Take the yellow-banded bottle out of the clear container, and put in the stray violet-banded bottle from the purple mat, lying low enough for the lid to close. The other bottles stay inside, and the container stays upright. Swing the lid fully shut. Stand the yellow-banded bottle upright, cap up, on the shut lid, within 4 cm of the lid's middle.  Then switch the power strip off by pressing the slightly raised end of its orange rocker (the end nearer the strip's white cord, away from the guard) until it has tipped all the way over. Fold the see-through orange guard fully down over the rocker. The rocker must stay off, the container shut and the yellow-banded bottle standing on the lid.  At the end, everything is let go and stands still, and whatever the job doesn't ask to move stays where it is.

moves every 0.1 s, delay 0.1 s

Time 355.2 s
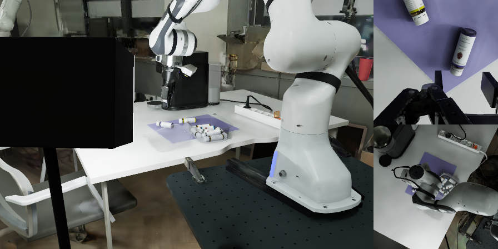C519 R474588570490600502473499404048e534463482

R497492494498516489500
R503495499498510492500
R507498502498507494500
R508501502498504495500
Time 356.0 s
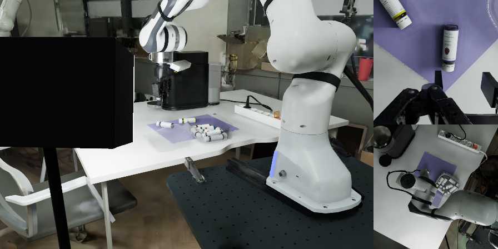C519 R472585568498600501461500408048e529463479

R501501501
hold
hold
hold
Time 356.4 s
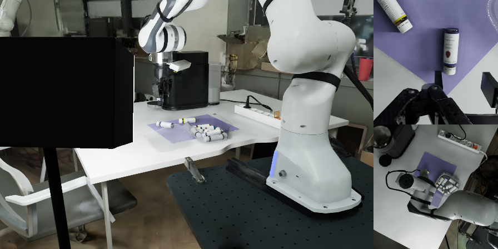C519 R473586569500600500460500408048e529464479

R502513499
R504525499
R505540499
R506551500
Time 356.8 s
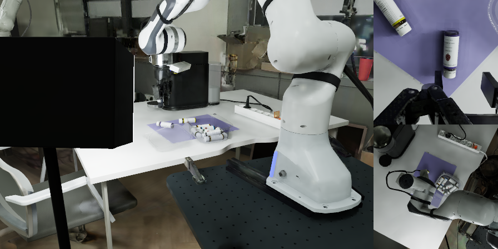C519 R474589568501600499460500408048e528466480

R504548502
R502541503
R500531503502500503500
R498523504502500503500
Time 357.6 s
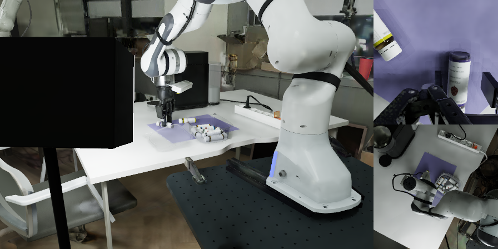C519 R476609567504600499460500408048e524475485

R494504504501500504500
R494501504502500504500
R495500503502500504460
R496501501501500504460
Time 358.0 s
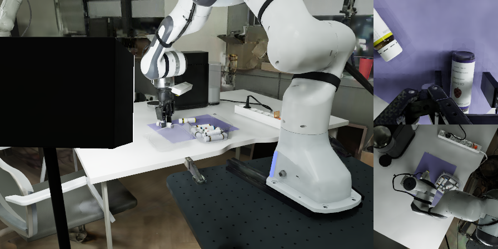C519 R476610568503600500460501408045e524476486

R498501499500500503460
R499501497499500502464
R501501497499500501473
R501501497500500501476
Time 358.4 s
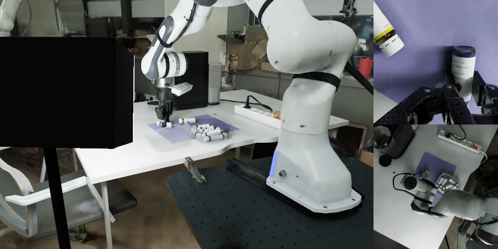C519 R475610569501600500459500409024e525476486

R501501497500499501476
R501501496500499500476
R501501497
R501500497
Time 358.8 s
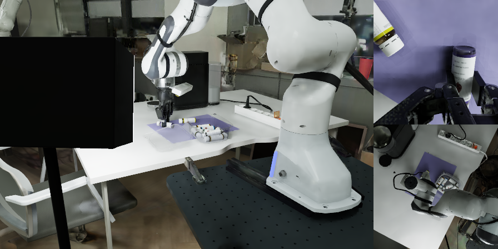C519 R475610569500600500460500408024e525476486

R501500497
R501500497
R501500497
R501500497
R501500497
R501500497
R501500497
R501501497
R501501498
hold
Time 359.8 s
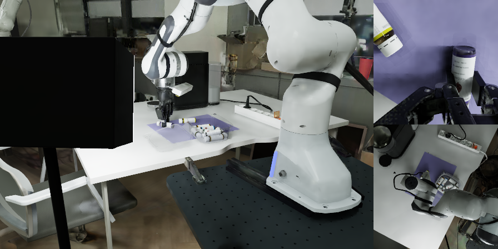C519 R475610568500600500460500408024e525475486

hold
R503487499
R505473498
R509451497
R513429499
R527422497501495500490
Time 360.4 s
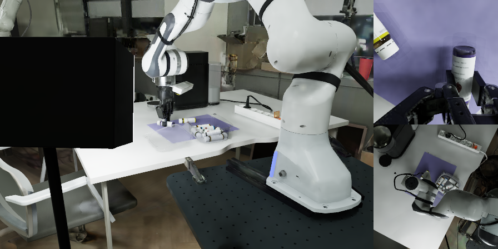C519 R476606566500600499460499408024e526472484

R541425494501489500490
R558445489501479500490
R568464485501470500490
R574482482501465500490
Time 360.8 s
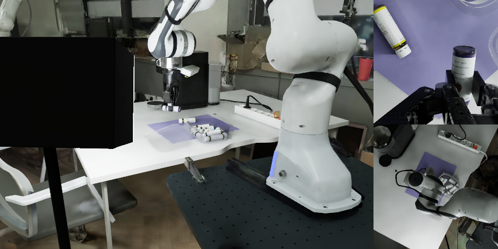C519 R488589563500600498475498403024e535458478

R574492482502462501490
R566495485503464502490
R558494489504467502490
R542491495505475502490
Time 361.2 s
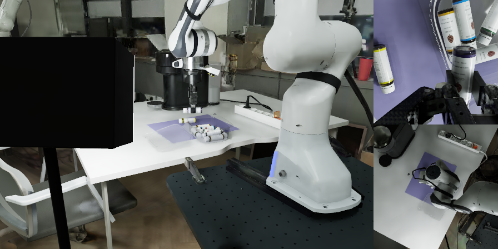C519 R509591554501600495511495401024e544451474

R529488500505481502490
R514486506505488502490
R504485511505493502490
R500486514505496501490
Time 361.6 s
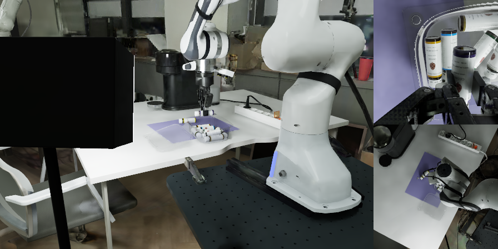C519 R517591550500600495525495403024e548448472

R498486516505498501490
R499487517505499501490
R499487518505499501490
R500489516504500501490
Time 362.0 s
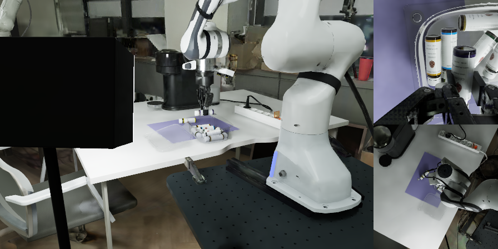C519 R516590551500600498527498404024e549447471

R500492512
R499496508
R498500504
R498502502
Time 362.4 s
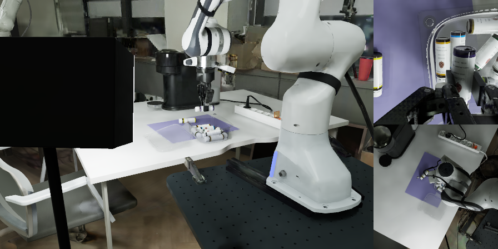C519 R517587554499600500527500404024e550446470

R498503500
R499503500
R500503501
R500503501
R500503501
R500502501
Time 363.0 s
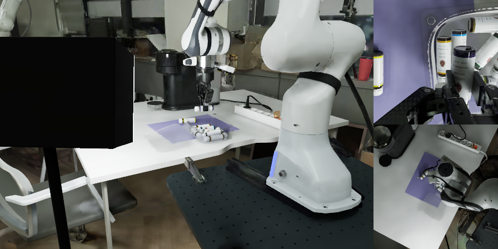C519 R516587554499600500527500404024e550446471

hold
hold
hold
hold
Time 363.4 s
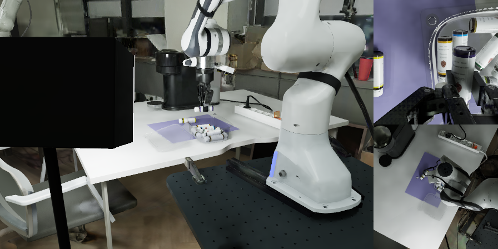C519 R516588554500600500527500404024e549447472

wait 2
R501512499500498500490
R501523500500496500490
R501533501500495500490
R500539502500496500490
R499536504501497501490
R498530505501497501490
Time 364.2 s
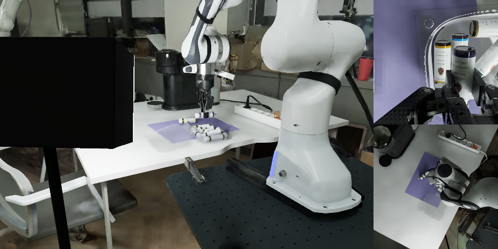C519 R517597553500600498529498404024e548451476

R498522505502497501490
R497517505502498501490
R497510504
R497505503
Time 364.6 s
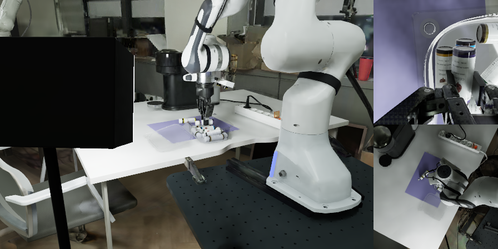C519 R517603554500600499529499404024e546454479

R498502503
R498500503
R498500502
R498501502
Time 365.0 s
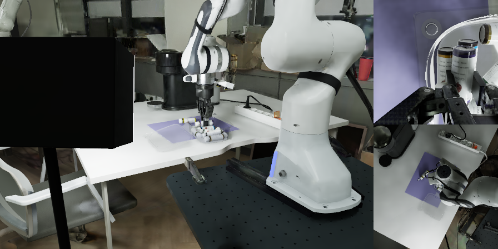C519 R517604554500600499529499404024e546455480

R498501501
hold
hold
hold
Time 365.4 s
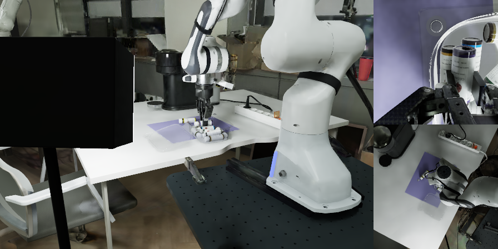C519 R516604555500600500531500405024e546455480

hold
hold
hold
hold
R501500498499500500514
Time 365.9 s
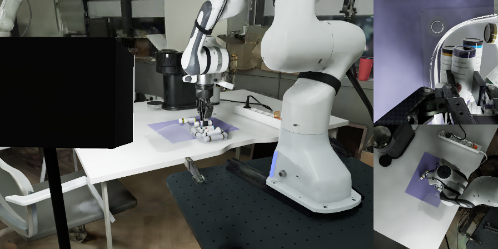C519 R516604555500600500531500405024e546455480

R501500498499500500510
R501500498499500500510
hold
hold
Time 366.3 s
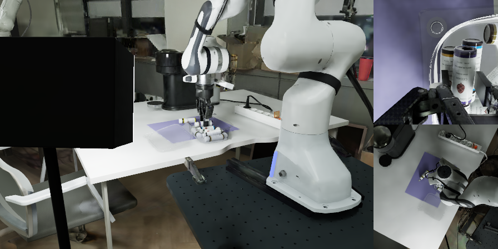C519 R516604555499600500531500405034e546454480

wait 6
R501486498
R501473497
R501457495
R502444494
R496444499502501496500
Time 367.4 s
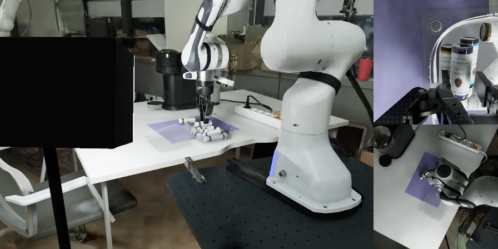C519 R516597555500600499531499405034e547452477

R490449505503502492500
R474468521506505482506
R459485538508507473506
R447499553510509467509
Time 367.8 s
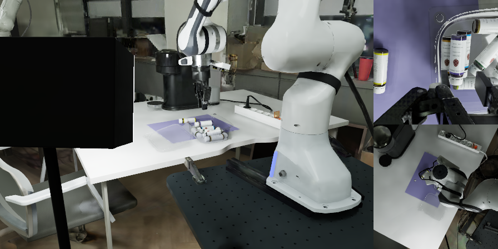C519 R514585557509600501530499405038e546449472

R440509564511510465500
R445516567511510467507
R451519567511509470500
R463517559510507476500
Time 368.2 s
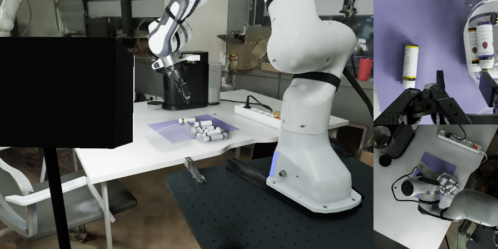C519 R498584569542591505522495403047e529464478

R470512550510505482500
R479506537508504488500
R486501525507503492500
R491498517506502495500
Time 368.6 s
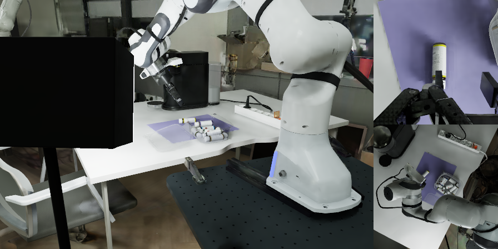C519 R492588578553584506518496402047e519481484

R493497512505501497500
R494497508505501497500
R495498506504501497500
R495499504504500497500
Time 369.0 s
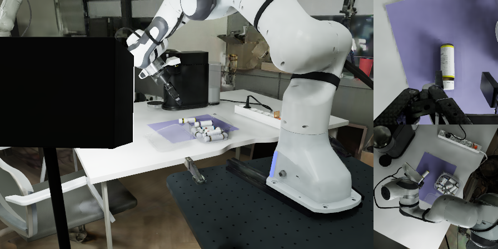C519 R492587581555583507517497401047e518485485

R496501502503500498500
R498502501
hold
R502500501
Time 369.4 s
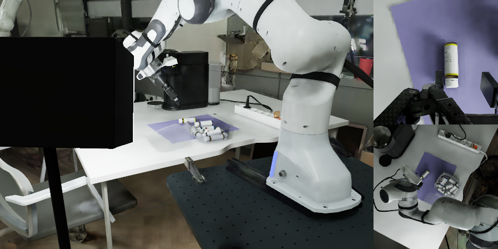C519 R490588582557582510517500401047e516487485

R502498501
R501498500
hold
hold
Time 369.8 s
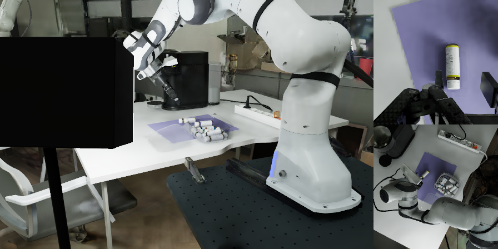C519 R490587582557581510517501401047e516487485

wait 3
R505512499
R509525499
R513539500
R515551501499498501500
R513550503
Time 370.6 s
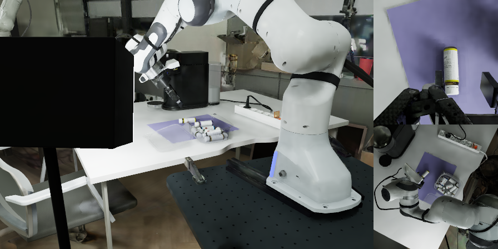C519 R493592582558581509516499401047e516488486

R510543503501498502500
R507533504502498502500
R505526504502499502500
R505522504502499502500
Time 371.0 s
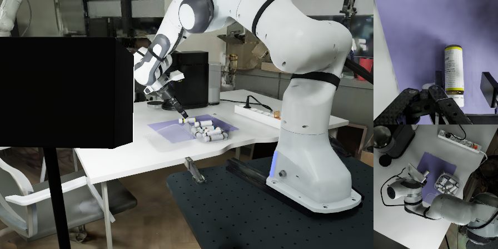C519 R498604582558581508517498402047e517493488

R505521504502499502500
R503517504502499502500
R501513503502499502500
R499509502502499502500
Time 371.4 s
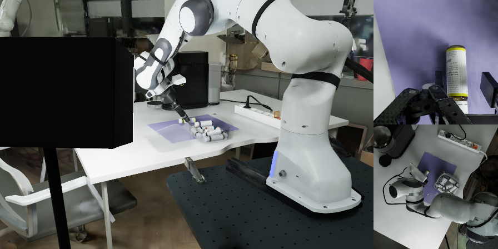C519 R500607582558581508517497402047e517495489

R498507502503499502500
R498506502503499502460
R498506502502499502460
R499504500501499501460
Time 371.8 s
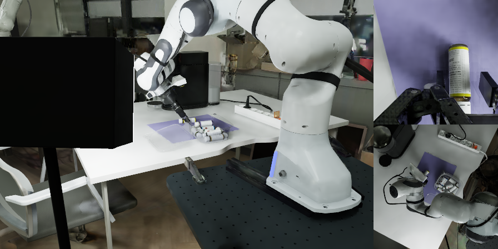C519 R499609583557582510518499402035e517495489

R500502500501500501465
R500501500501500501474
R500500500500500501476
R500500500500500501477
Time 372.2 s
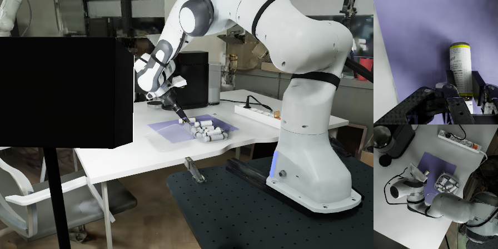C519 R499609583557582510518500402024e517495489

R500500500500500500477
hold
R500500500
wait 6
R500487500
R500474500
R496459495500503501490
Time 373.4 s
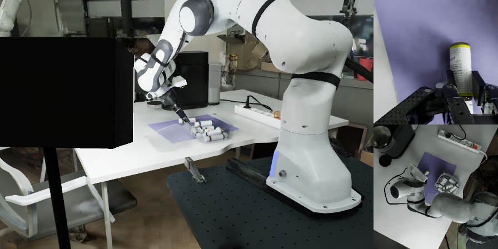C519 R499609583557582510518500402024e517494489

R492447489500506501490
R491452483500517503490
R491462477500528504490
R489475474500535506490
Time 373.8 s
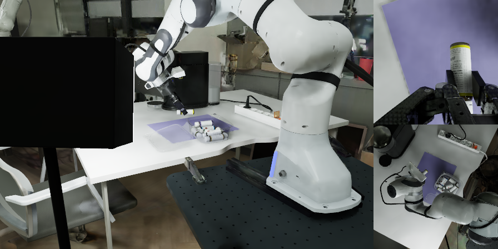C519 R496597582554584507506504400024e518488487

R487484477501538506490
R484490478501538507490
R481492479501539507490
R478494479501539507490
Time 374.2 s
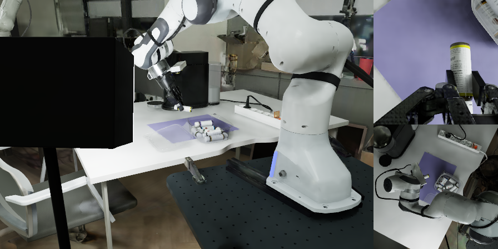C519 R494593577548587493474507404024e520487488

R477494479501539507490
R476494479501539507490
R477493478500539507490
R477491476500538507490
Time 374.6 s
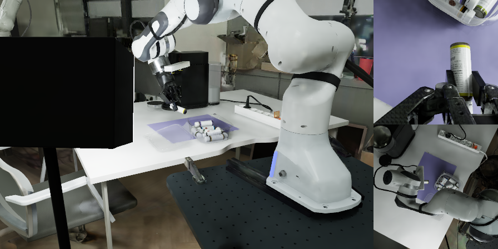C519 R487593571534592479435507425024e521486489

R478488476500537508490
R481487476500532507490
R484487478500527507490
R488489481499520505490
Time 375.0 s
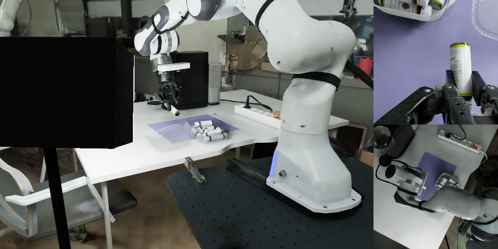C519 R482591568520594473413504450024e523483489

R491491483499515504490
R493493487499509503490
R494494489498505503490
R495495491498503503490
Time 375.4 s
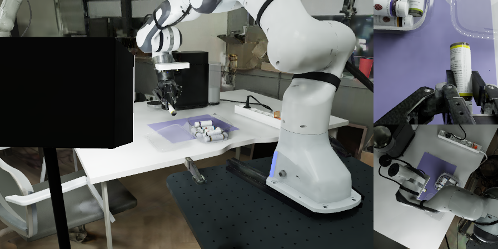C519 R481590565515595472408503461024e524480488

R495495493498502502490
R495495494498501502490
R495494494
R496494495
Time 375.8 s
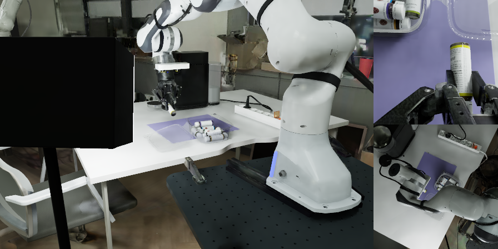C519 R480590564514595471408502462024e524479487

R498495496
R500497497
R501499497
R502500497
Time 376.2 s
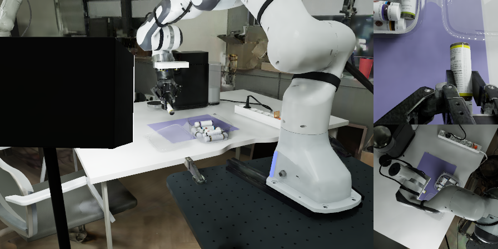C519 R479589564512595471407500463024e525478487

R501500498
hold
hold
hold
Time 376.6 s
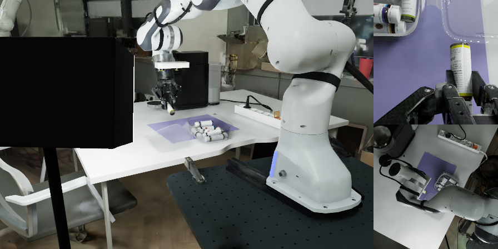C519 R480589563513594470407500463024e525478487

hold
hold
hold
R499513503
